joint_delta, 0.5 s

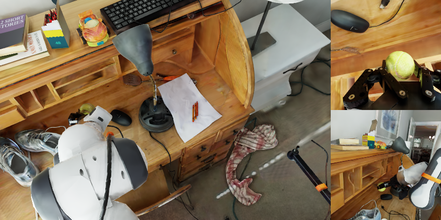R joints 5 28 3 -138 10 219 6, 656 46 304, 79 1 -62, 11 98 16, 61. Camera 32 -61 1311, 46 -16 -87, -33 -94 0

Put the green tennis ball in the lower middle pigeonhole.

R309602595558298680390460
